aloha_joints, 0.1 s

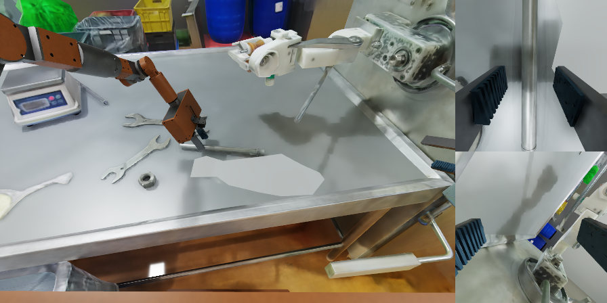R joints 75 33 -100 -126 -42 12 29, 418 -503 178, 79 37 -49, 15 65 74, 88. L joints -26 92 78 -60 -18 -57 -79, 601 91 45, -6 -42 -90, -99 13 0, 46. Torso joints 98. Base. Camera 60 -1 567, 69 0 -73, 0 -100 0
[-0.446, 1.602, 1.365, -1.056, -0.320, -0.999, -1.381, 0.52, 1.303, 0.584, -1.738, -2.203, -0.728, 0.210, 0.503, 1.00, 0.098, 0.000, 0.000, 0.000]

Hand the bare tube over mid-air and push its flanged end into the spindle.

[-0.426, 1.603, 1.367, -1.042, -0.321, -0.998, -1.374, 0.52, 1.303, 0.584, -1.738, -2.203, -0.728, 0.210, 0.503, 1.00, 0.098, 0.000, 0.000, 0.000]
